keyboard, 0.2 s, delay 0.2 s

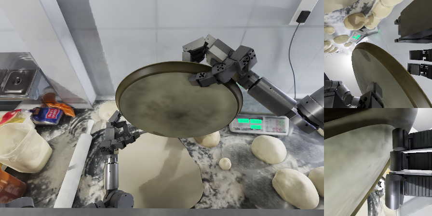R 54 227 321, -83 35 -44, 45 -5 -89, 0, tips -59 -77 127, -56 -79 95, -31 -89 85, -6 -90 64. L -112 502 379, 97 -23 9, -10 -3 99, 73, tips -59 71 137, -72 151 129, -51 180 130, -11 105 31. Base. Camera 803, -1 72 69, 100 1 0

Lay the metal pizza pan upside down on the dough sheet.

L> d3 r2 z2
